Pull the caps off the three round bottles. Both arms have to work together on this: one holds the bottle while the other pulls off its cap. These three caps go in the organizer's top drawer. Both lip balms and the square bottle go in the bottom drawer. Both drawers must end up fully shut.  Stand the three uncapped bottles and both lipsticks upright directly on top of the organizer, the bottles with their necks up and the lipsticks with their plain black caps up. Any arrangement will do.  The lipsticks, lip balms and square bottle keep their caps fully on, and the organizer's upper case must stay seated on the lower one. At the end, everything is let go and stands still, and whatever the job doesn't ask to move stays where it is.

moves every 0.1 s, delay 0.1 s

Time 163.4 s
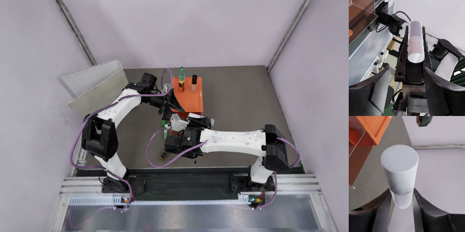C559 R523671352525537589530409529030 L501672353592532480537410524052

L499483489499503494500
L499484490500503495500
L498488492500502496500
L499493495
L499498498
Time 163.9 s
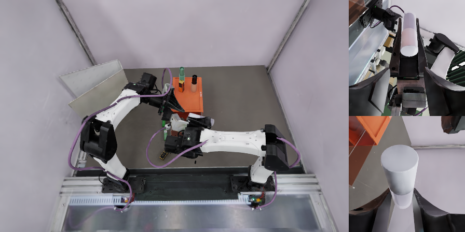C559 R524671352526537589530409529030 L501667350593527477532409524052

hold
L500503501
L500503501
L500503501
L500503501
L500503501
L500503501
L500502501
L500502501
L500502501
L500502501
L500502501
L500502501
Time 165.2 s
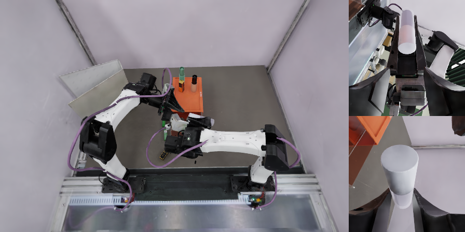C559 R524671352526537589530409529030 L501667350594527476532408524052

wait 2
L510504502
L519506502
L520506502
L521504503
L519502506502497500500
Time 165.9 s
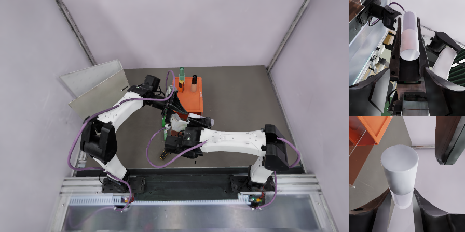C559 R524671352526538589530409530030 L506669348593526474533409524052

L518503506502497501500
L514501505502498501500
L513499505502498500500
L512500505501497500500
L512501505
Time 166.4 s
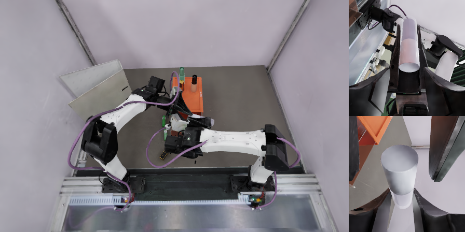C559 R524671352526538589530409530030 L510670348593527475533409524052

L513502504
L513500504
L512500505502498500500
L508500505
L506501506
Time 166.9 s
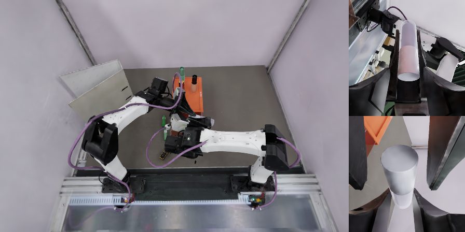C559 R524671352526538589530409530030 L513671347593527475533409524052

L504501506
L504501506
L504501506
L504501506
L503501505
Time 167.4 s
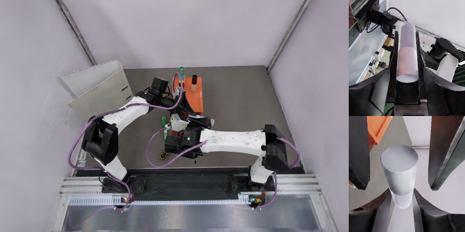C559 R524671352526538589530409530030 L514671348593527475532408524052

L503501504
L502501503
L501501502
hold
hold
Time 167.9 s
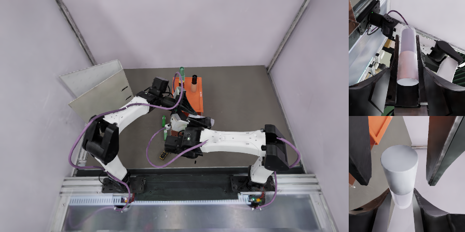C559 R524671352526538589530409530030 L515672349593527477533409525052

L500498500
L500498500
L500498500
L500498500
L500498500
L500498500
L500498500
L500498500
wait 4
L500499499500500500460
L500499499500500500460
L500499500500500500460
L500500499500500500472
